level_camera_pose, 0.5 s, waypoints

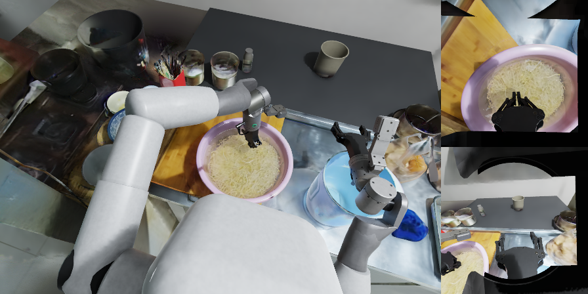R 407 605 420, 15 26 95, 99 1 -16, 72. L 128 779 455, 11 99 1, 52 -5 -85, 3. Camera 861, 1 87 50, 100 -1 0
R602651355515526595599501484072 L532695364511599501552495415003

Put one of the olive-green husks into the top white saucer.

L529687365511599501554495416002
